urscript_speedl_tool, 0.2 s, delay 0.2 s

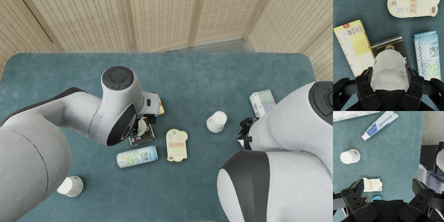R 204 557 93, 1 100 -1, 2 -1 -100, 85. L -96 758 240, 0 100 0, 2 0 -100, 60. Camera 870, 2 93 35, 100 -2 0

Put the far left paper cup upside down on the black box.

speedl(in_tool([0.000, 0.000, 0.000, 0.00, 0.00, 0.00]), a=5) # right
rq_move(0) # right
speedl(in_tool([0.014, 0.004, 0.022, 0.00, 0.00, 0.00]), a=5) # left
rq_move(75) # left
